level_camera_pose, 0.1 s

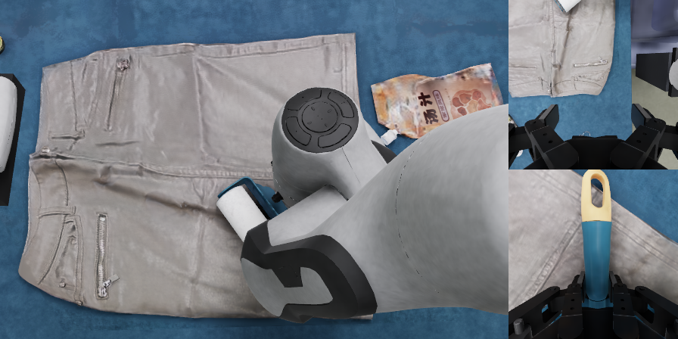R 72 843 246, 4 100 3, 58 0 -82, 25. L -247 553 172, 1 100 0, -1 0 -100, 85. Camera 869, 0 94 34, 100 0 0
R518711311504600503558500418025 L438638293501600500499500400085

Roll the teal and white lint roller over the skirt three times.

R518711311504600503558500419000
